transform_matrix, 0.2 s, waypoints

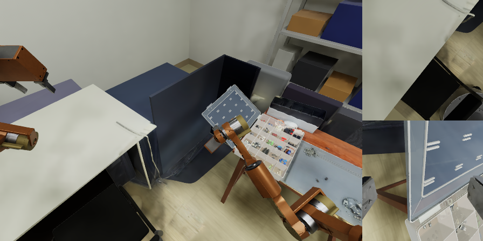R 674 -195 102, 61 -27 -74, 41 -69 60, 60. L 606 457 408, 34 -2 -94, -1 -100 2, 84. Base. Camera 163 -3 728, 70 1 -72, 1 -100 0
right matrix: 0.675 0.410 0.614 0.674 0.669 -0.691 -0.274 -0.195 0.312 0.596 -0.740 0.102; gripper: 0.060
left matrix: 0.942 -0.011 0.337 0.606 -0.005 -1.000 -0.021 0.457 0.337 0.018 -0.941 0.408; gripper: 0.084
base: 0.000 0.000 0.000

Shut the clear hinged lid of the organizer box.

right matrix: 0.659 0.304 0.688 0.680 0.656 -0.681 -0.327 -0.180 0.369 0.666 -0.648 0.099
left matrix: 0.941 -0.011 0.337 0.606 -0.004 -1.000 -0.021 0.457 0.337 0.018 -0.941 0.408
